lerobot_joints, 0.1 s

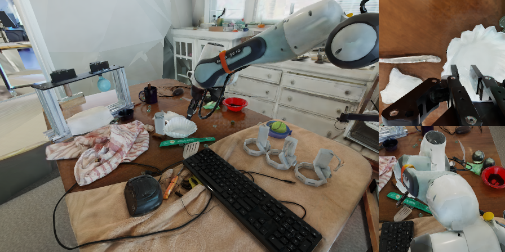R joints -18 57 6 -66 5 139 -36, 820 -178 88, 31 7 -95, -28 96 -2, 18. Camera 372 515 522, 47 -72 -51, -84 -54 -2
{"j1.pos": -17.9, "j2.pos": 56.7, "j3.pos": 5.8, "j4.pos": -66.0, "j5.pos": 5.1, "j6.pos": 138.8, "j7.pos": -36.1, "grip.pos": 21}

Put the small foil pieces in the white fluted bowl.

{"j1.pos": -17.0, "j2.pos": 59.3, "j3.pos": 7.1, "j4.pos": -62.2, "j5.pos": 6.2, "j6.pos": 140.0, "j7.pos": -35.2, "grip.pos": 0}
